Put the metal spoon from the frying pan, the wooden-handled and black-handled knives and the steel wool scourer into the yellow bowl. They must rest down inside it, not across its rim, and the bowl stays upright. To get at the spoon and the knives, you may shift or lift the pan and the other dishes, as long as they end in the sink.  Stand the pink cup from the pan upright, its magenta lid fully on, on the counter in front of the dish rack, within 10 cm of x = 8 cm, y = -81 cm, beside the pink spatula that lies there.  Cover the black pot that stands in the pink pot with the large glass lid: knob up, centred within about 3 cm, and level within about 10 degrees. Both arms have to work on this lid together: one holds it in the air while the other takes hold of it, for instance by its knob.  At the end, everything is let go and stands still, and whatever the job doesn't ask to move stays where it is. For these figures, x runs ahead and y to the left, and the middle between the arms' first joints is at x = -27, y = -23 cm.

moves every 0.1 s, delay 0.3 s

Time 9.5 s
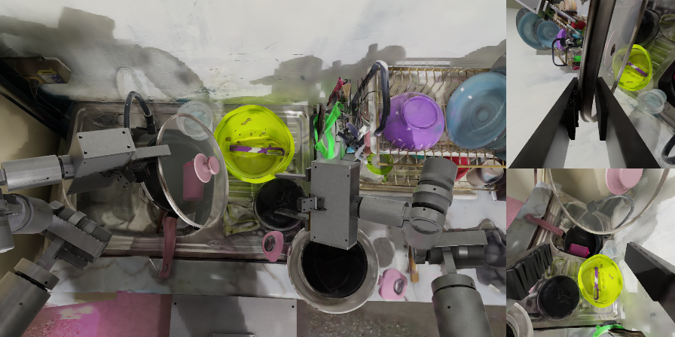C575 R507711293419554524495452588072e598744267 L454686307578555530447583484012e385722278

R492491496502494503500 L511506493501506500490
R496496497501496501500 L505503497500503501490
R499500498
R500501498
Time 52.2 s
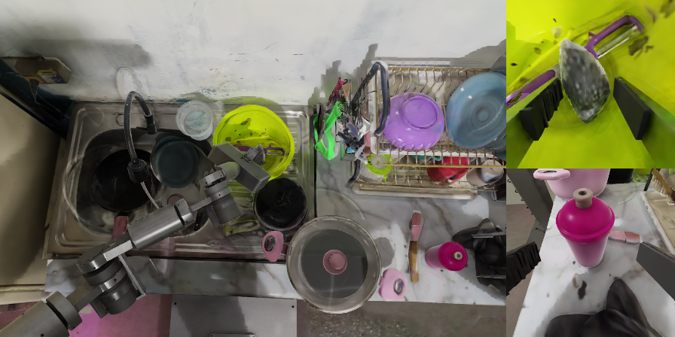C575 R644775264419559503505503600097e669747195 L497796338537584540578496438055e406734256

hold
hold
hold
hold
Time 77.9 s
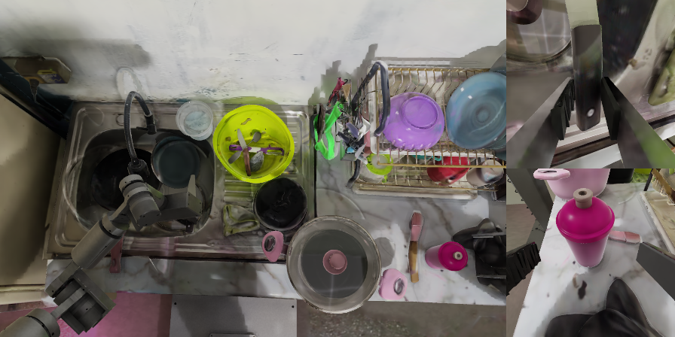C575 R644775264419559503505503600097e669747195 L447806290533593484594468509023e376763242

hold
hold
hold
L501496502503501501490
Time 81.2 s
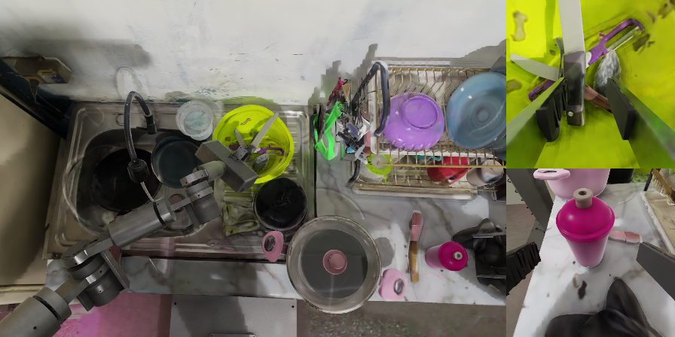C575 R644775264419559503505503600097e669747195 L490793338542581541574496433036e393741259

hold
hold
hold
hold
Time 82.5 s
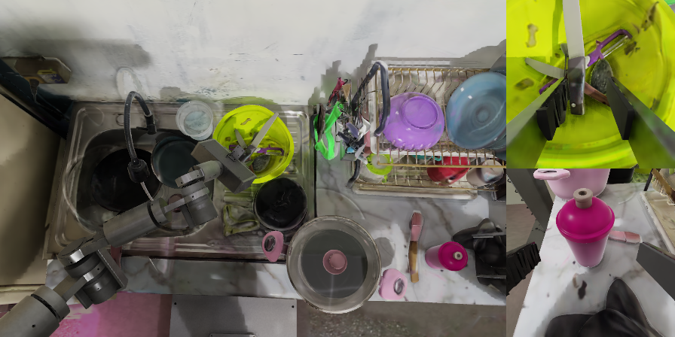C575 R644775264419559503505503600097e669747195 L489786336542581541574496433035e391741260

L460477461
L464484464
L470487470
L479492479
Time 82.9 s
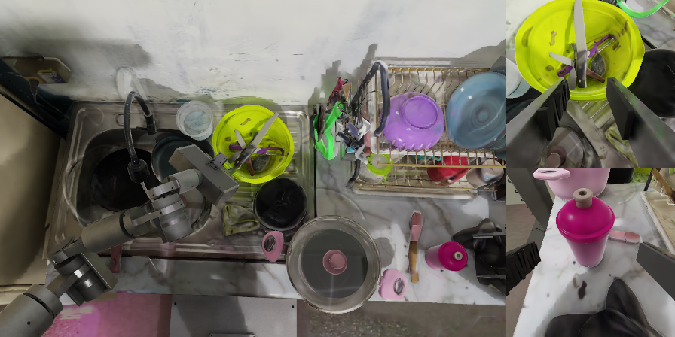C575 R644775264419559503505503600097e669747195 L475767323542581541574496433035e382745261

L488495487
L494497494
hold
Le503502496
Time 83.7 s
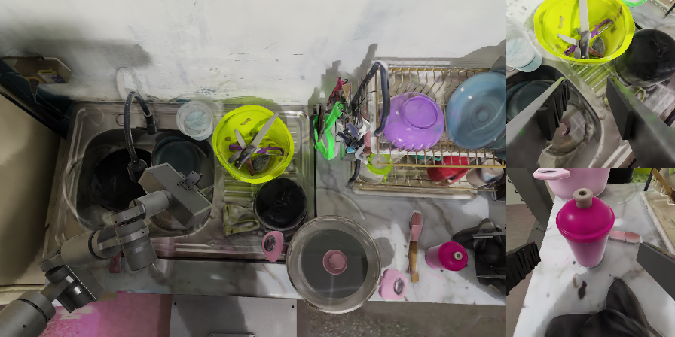C575 R644775264419559503505503600097e669747195 L463761311542581541574496433035e375752257

hold
hold
hold
hold
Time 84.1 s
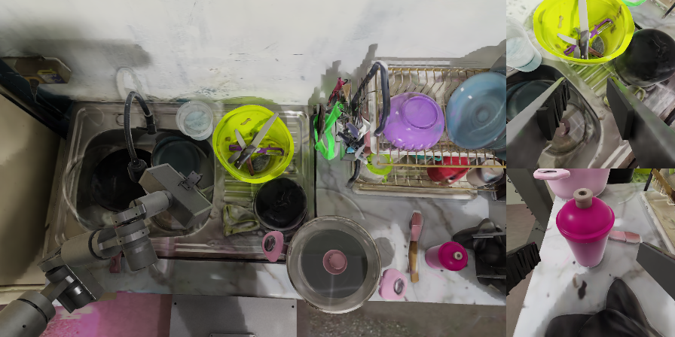C575 R644775264419559503505503600097e669747195 L463761311542581541574496433035e375752257

hold
hold
hold
hold
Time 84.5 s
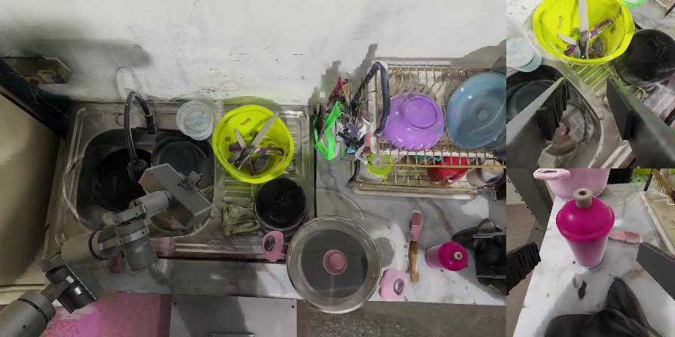C575 R644775264419559503505503600097e669747195 L463761311542581541574496433035e375753257

hold
hold
hold
hold
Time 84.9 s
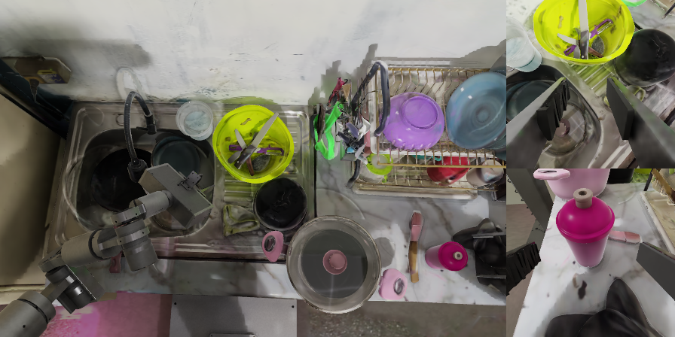C575 R644775264419559503505503600097e669747195 L463761311542581541574496433035e375753257

done
